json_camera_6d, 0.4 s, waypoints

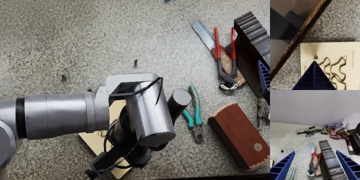R 313 -68 612, -30 -78 54, 95 -29 12, 103. L -35 167 753, -25 51 82, -68 -70 23, 1. Camera 819, 0 -30 -95
{"right": {"position": [0.313, -0.068, 0.612], "rotation": [-0.063, -0.550, -0.833, 0.951, -0.287, 0.118], "gripper": 0.103}, "left": {"position": [-0.035, 0.167, 0.753], "rotation": [-0.692, 0.499, -0.522, -0.676, -0.701, 0.227], "gripper": 0.001}}

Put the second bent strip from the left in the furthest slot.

{"right": {"position": [0.313, -0.068, 0.612], "rotation": [-0.063, -0.550, -0.833, 0.951, -0.287, 0.118], "gripper": 0.103}, "left": {"position": [-0.035, 0.168, 0.756], "rotation": [-0.694, 0.497, -0.521, -0.674, -0.703, 0.227], "gripper": 0.000}}
